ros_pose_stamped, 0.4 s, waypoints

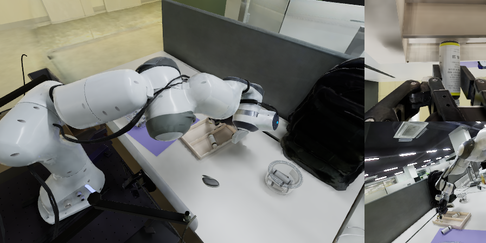R 656 -55 53, -2 85 -52, -100 1 6, 23. Camera 43 -510 753, 47 54 -70, 75 -66 0
pose: {position: {x: 0.6558, y: -0.0550, z: 0.0526}, orientation: {x: -0.603, y: 0.631, z: 0.362, w: 0.327}}
gripper: {position: 0.0232}

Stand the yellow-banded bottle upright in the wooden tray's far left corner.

pose: {position: {x: 0.6717, y: -0.0611, z: 0.0543}, orientation: {x: -0.606, y: 0.617, z: 0.352, w: 0.358}}
gripper: {position: 0.0000}
